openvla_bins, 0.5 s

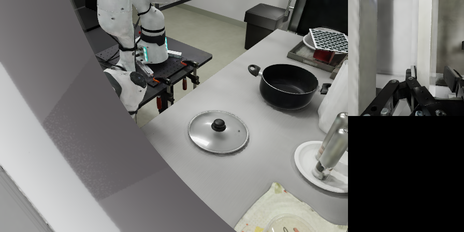R -269 99 1149, -43 67 60, 63 -25 74, 43. Camera 783, 0 -75 -67

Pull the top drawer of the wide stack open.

164 113 143 141 142 110 126
